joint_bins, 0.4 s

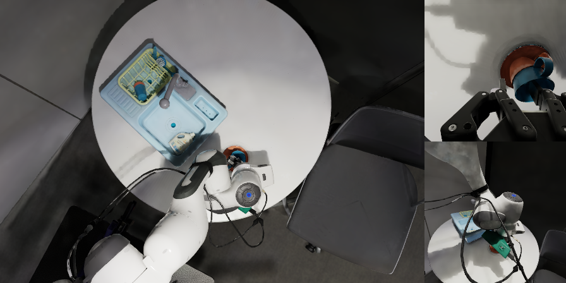R joints -23 32 4 -117 31 161 -40, 605 -209 66, 28 12 -95, 12 98 15, 36. Camera 476 -154 1480, 11 6 -99, 46 -89 0

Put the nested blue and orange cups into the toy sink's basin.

128 133 129 131 129 131 127 110
